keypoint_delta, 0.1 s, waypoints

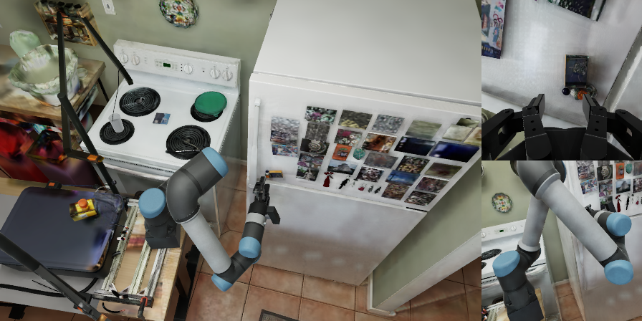R 101 1175 724, 24 1 97, 33 94 -10, 48. Camera 1481, 0 81 58, 100 0 0

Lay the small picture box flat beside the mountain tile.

R544512514498491499498500502
